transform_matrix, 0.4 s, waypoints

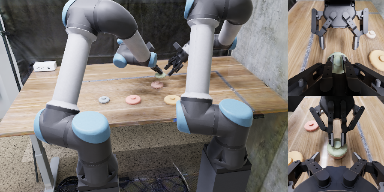R 629 -155 96, 0 71 -71, 100 -2 -2, 85. L 633 -107 104, 0 -70 -71, -100 0 1, 20. Camera -651 167 713, 85 -12 -51, -15 -99 -1
right matrix: 0.025 1.000 -0.002 0.629 0.709 -0.016 0.705 -0.155 0.705 -0.019 -0.709 0.096; gripper: 0.085
left matrix: 0.006 -1.000 -0.005 0.633 -0.712 -0.001 -0.702 -0.107 0.702 0.008 -0.712 0.104; gripper: 0.020

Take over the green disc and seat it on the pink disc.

right matrix: 0.000 1.000 -0.001 0.633 0.705 0.001 0.709 -0.118 0.709 -0.001 -0.705 0.082
left matrix: 0.006 -1.000 -0.005 0.633 -0.712 -0.001 -0.702 -0.107 0.702 0.007 -0.712 0.104; gripper: 0.000
